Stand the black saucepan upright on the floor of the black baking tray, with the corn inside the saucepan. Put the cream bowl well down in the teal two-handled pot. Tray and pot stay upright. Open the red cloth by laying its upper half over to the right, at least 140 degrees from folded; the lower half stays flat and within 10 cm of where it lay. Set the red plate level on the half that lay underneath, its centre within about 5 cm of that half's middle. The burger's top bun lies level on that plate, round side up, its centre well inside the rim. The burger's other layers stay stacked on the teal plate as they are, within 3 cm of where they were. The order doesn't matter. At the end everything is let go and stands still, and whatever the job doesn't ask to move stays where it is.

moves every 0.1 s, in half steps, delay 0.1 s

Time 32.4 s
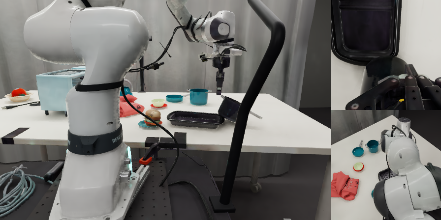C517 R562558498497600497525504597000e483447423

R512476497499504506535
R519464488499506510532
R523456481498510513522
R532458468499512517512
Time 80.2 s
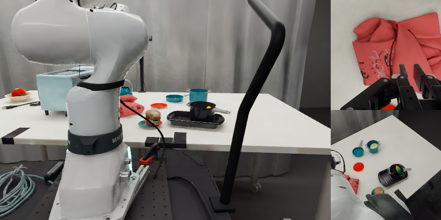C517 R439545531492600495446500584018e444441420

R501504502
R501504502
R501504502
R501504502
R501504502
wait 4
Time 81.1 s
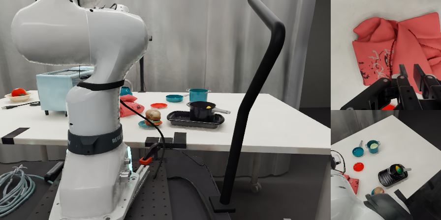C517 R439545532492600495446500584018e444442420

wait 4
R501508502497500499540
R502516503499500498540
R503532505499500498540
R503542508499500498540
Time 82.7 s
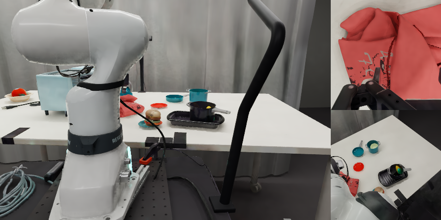C517 R440566534494600494445502583083e442452428

R492546503
R494528501
R494520501
R495516503
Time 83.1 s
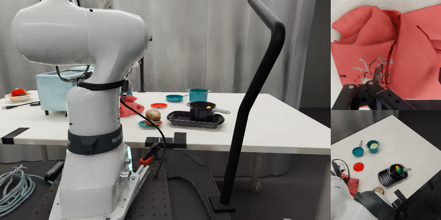C517 R439573534494600494445502583083e441455430

R494516501
R494518501
R496520500
R496520500
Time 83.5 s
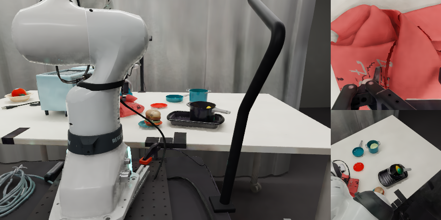C517 R439575534494600494445502583083e441456431

R496518500
R496510500
R496504500
R497500502
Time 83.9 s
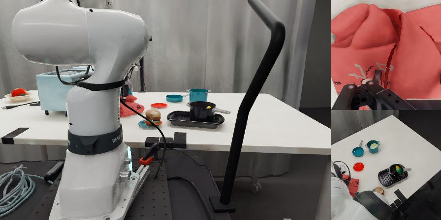C517 R439578534494600494445502583083e441457431

R495498503
R497498502
hold
hold
hold
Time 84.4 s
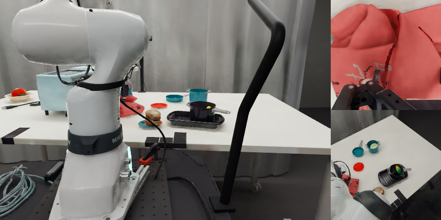C517 R439578534493600494445501583083e441457431

hold
hold
R499500498500500500460
R499500498500500500460
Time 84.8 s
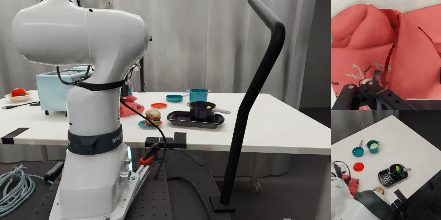C517 R439578534493600494445501583080e441457431

R499500498500502500460
R500502496500502500460
R503508489497502499460
R503510486497502499460
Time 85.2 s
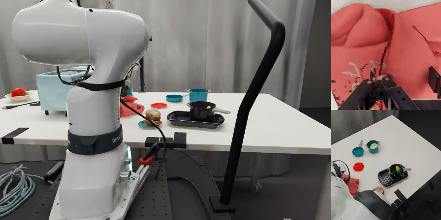C517 R438576536493600496445500583050e441457431

R503510486497502499460
R503510486497502499460
R503510486
R503510486
R503510486
R503510486
R496494498
R491480508
R481452530498500501490
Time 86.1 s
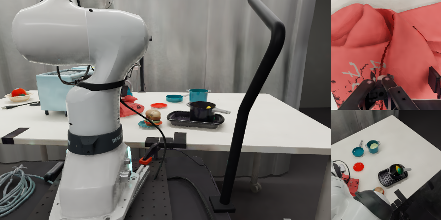C517 R438576536493600496445500583050e441457431

R471424551501500502490
R468404569509502511460
R469396578516502518460
R480412559517502520460
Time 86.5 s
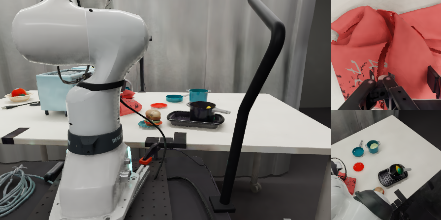C517 R434567543489599500445494583048e442457431

R493426538517502520490
R505434511521500522490
R511436495525498525490
R525436468529498531490
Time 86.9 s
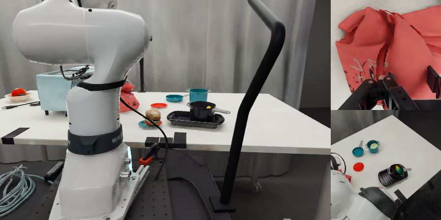C517 R434560549478597510447480583047e447453430

R537430446534498535490
R552430428538498538490
R559430414539498537490
R547444424527498525490
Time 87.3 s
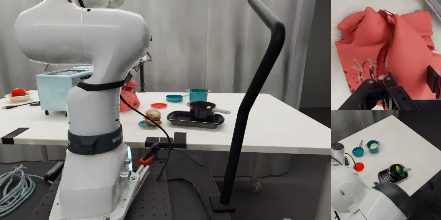C517 R440553546459587526454455577047e454444424

R548454418526498524490
R548464418529498524490
R536472433524498520490
R547478428525500522490
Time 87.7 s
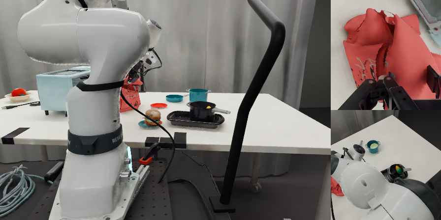C517 R447549537448576538461439569047e461436416

R554484424526498524490
R546488434524498523490
R550496429527496525490
R548504430529496527490
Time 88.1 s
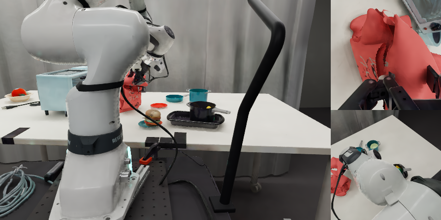C517 R455548529440564548470427561047e467432411

R535504443525496522490
R529510449526496524490
R519510458525496525490
R513510468525496525490
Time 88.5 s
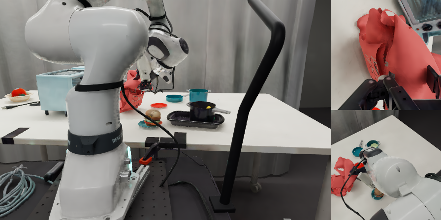C517 R462550521433550555480417551047e473432410

R511506479521496518490
R510506486518496514490
R508506490516496514490
R505506492516496514490
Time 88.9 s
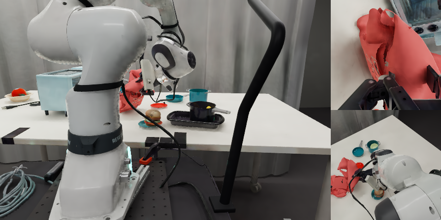C517 R464553518429539558487411544047e477434412

R507508493516498514490
R507508493516498514490
R507510493515498512490
R507508493514498510490
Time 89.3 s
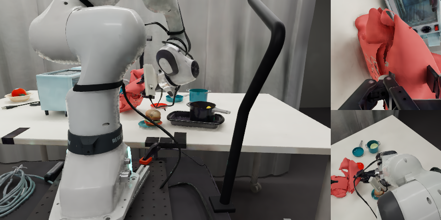C517 R465554517427531561493408538047e480437414

R505504497510498508490
R502500499506498506490
R499496503504496502490
R499492506
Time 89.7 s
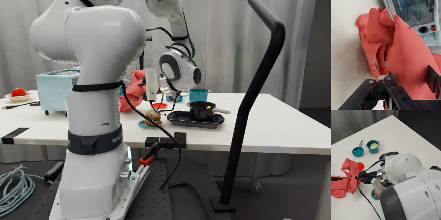C517 R466556516426528562495407536047e482439415

R499490506
R499490506
R499492506
R500496504
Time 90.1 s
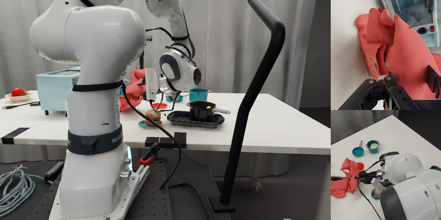C517 R465555516426527561496406535047e482439415

hold
hold
hold
hold
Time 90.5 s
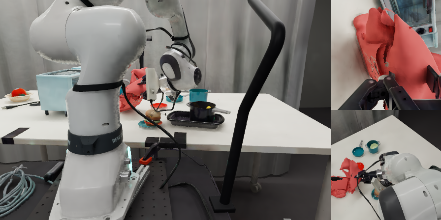C517 R466555517425526561495406534047e482439415

hold
hold
hold
hold
R499500498500500500528
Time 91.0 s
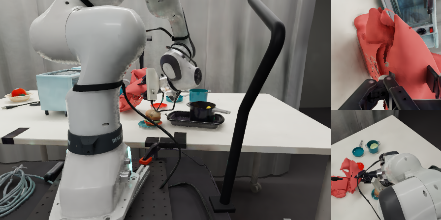C517 R466555517425527561495406535047e482439416

R499500498501500502528
R499498498501502502528
R500500500500502500521
R502500499500502500511
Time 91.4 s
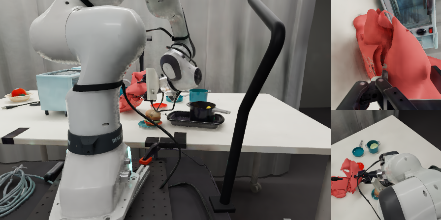C517 R465555517425526561495406534073e482439416

hold
hold
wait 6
R515494490
R530488479
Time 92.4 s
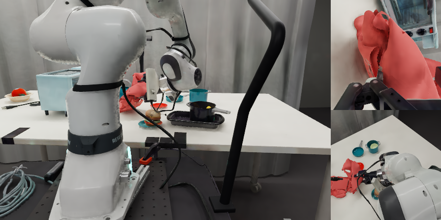C517 R466555516425526561495406535075e482439415

R549480462
R563470447
R555460445
R540456451
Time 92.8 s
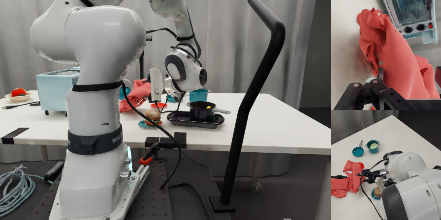C517 R474554512427526563496406535075e484438413

R518452465
R503452475500494500500
R494458483498494501500
R493464488496494500500
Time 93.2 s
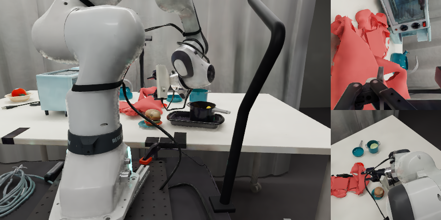C517 R478549509427525563496406533075e484436410

R501468497496494500500
R506470506496494500500
R522476531493490493500
R535480553492486484500
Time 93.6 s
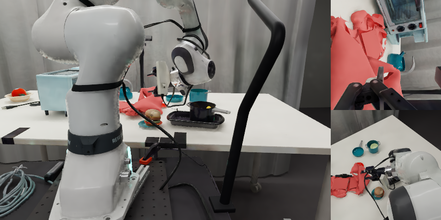C517 R479546510426526563495406533075e484434409

R548484574490484476500
R538496561490488480500
R538508568490488480500
R539520575489486479500
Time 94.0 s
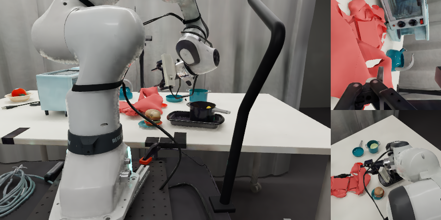C517 R484541518426533559485407533075e484435410

R548526585488486477500
R541524573490488480500
R544530579489488479500
R547534579490486476500
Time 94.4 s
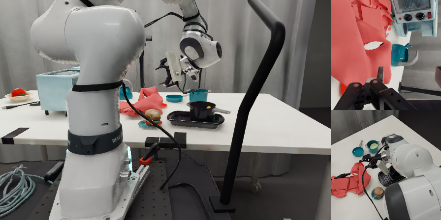C517 R490541528426540554475409534075e485440415

R551536586489486474500
R551554586489486471500
R546570582488486470500
R537572567489488474500
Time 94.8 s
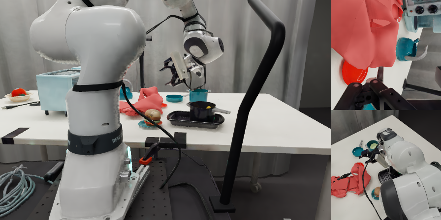C517 R497545537429550549462414534075e487447421

R527576554491488478500
R521572541490490480500
R520566532491492482500
R517556527492494484500
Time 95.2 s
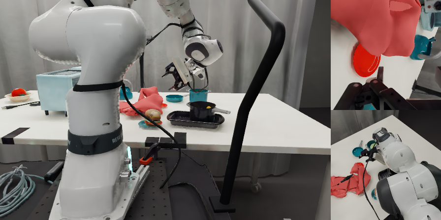C517 R499554542431557544454418533075e488455427

R515546524493494485500
R513540520494496487500
R512536519494496487500
R511534517494496487500
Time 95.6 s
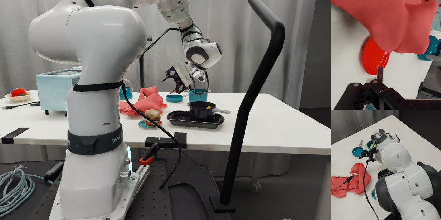C517 R501559544432560543451420533075e488459429

R510534515493496488500
R510534515493496488500
R508528514494496490500
R507524512495498492500
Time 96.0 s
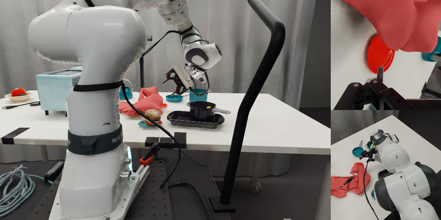C517 R501561545433561541448421533075e488461430

R505518511495498492500
R505514508495500492500
R505514508495500492500
R504512507496500493500
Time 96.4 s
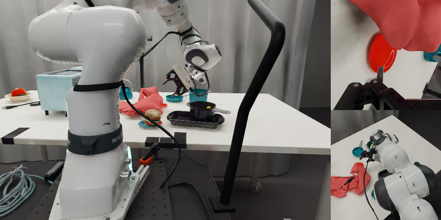C517 R502562546434562541447422533075e488462431

R503510508495500496500
R501508506
R502506503
R503504501
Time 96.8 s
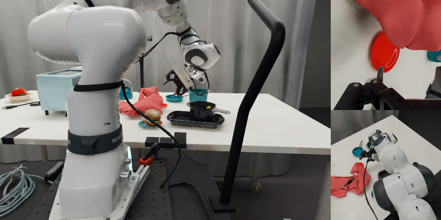C517 R502563547435565540445424534075e488463432

hold
hold
hold
hold
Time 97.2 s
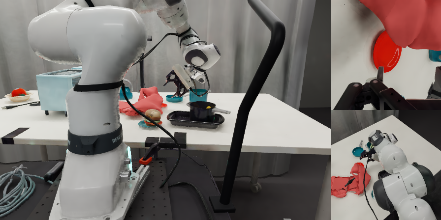C517 R502564547435565540445424535075e488463432

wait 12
R497504499500498500460
R497512499500498500460
R496524498500498500460
R496538498501498502460
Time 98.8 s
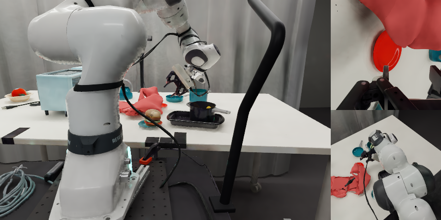C517 R502564546435565540445424535051e488464432

R494554499503498501470
R496564500503498501481
R498570504504498500492
R501570509
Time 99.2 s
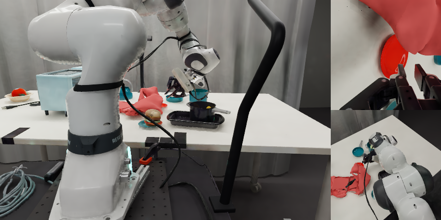C517 R501571544434565538446424536021e488466433

R502562515506500499500
R504554518507500500500
R504544518509500499500
R505536520509502499500
